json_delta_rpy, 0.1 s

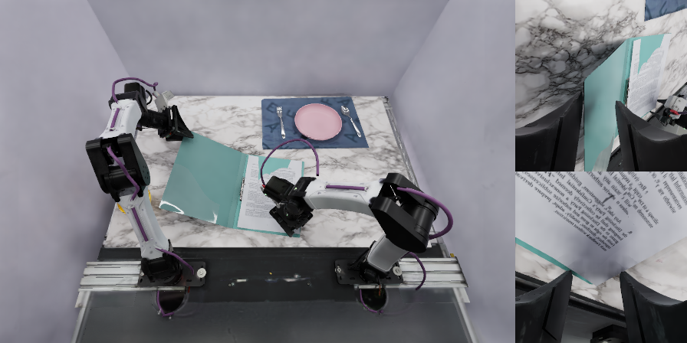R 145 -88 17, 6 4 -100, 63 -78 1, 51. L 450 290 136, 31 -66 -68, -7 -74 67, 33. Camera -108 44 852, 49 -1 -87, -1 -100 0

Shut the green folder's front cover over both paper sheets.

{"right": {"grip": 0.63}, "left": {"position": {"x": -1.8, "y": -9.9, "z": 8.8}, "rotation": {"roll": 2.4, "pitch": -1.1, "yaw": 0.4}, "grip": 0.41}}
